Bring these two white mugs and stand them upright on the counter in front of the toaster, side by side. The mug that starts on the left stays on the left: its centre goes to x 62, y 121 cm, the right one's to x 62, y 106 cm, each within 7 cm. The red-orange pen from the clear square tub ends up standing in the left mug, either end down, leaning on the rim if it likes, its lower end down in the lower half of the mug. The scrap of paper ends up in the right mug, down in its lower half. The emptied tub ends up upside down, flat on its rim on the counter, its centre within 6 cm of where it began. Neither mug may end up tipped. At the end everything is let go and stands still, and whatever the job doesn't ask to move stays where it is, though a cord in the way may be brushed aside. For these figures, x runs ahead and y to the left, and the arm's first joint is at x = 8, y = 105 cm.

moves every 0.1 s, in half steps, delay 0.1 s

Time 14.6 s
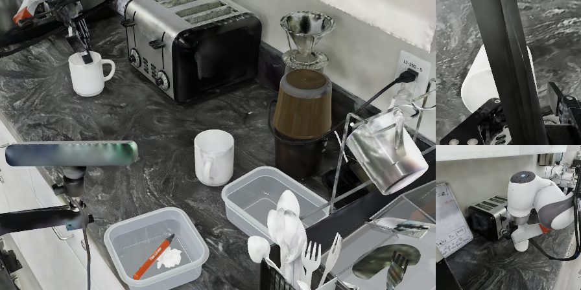C536 R418674578528596497492505600031e354545493

hold
R494464500
R490430501
R508408500
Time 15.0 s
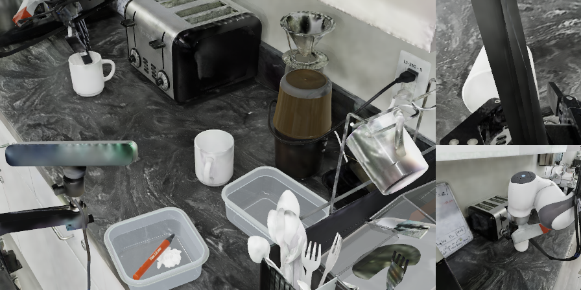C536 R418672578529596497492505600031e353544492

R523396499
R541422477499502502500
R556456458501506502500
R565488438501508502500
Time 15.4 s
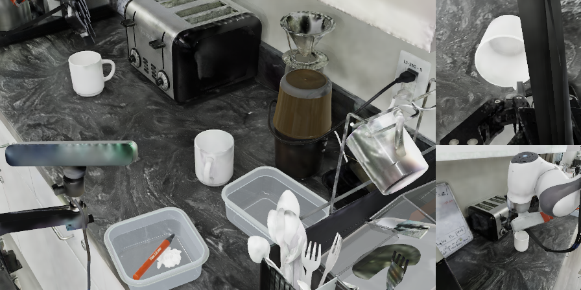C536 R421660577531595497494505600031e350541488

R549504447499506504500
R544508445501506502500
R543504443502506499500
R549500435503506497500
